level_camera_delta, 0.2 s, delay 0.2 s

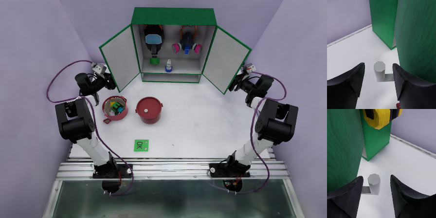R 376 685 587, -60 9 79, 80 -2 61, 45. L -288 681 602, 60 8 79, 80 0 -61, 48. Camera 850, 0 87 49, 100 0 0

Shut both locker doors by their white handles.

R500499500500500500490 L500500499500501500491
